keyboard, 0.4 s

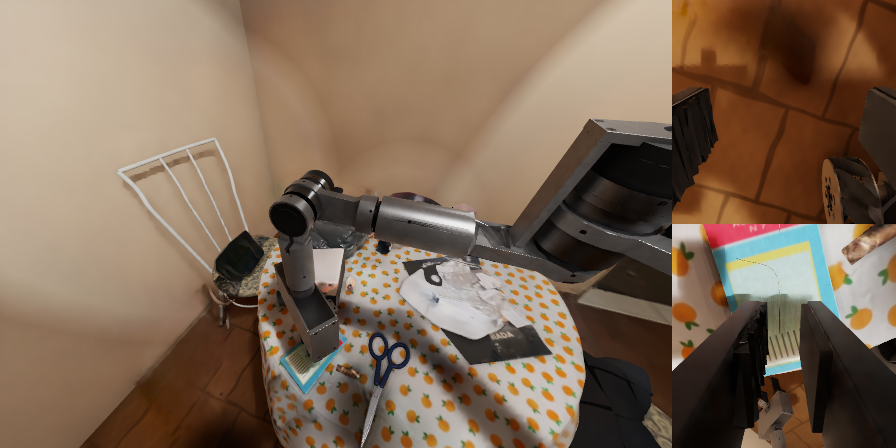R -50 448 219, 1 100 0, 51 -1 -86, 16. L -447 908 47, 0 97 23, 100 1 -4, 72. Base. Camera 510, 0 60 80, 100 0 0

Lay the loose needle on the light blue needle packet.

R> d4 r54 s3 z14
